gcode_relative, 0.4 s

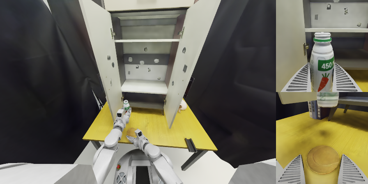R 296 83 18, 70 46 -55, 55 -83 0, 109. L 411 135 229, 97 -10 -21, -10 -99 0, 64. Base. Camera -110 26 754, 84 0 -55, 0 -100 -1

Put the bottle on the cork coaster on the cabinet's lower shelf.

T1 G91 G1 X0.8 Y-1.0 Z-3.1 A-0.2 B-0.2 C-0.1 S97.9
T2 G91 G1 X0.2 Y0.1 Z-0.9 A0.1 B0.3 C-0.1 S57.5
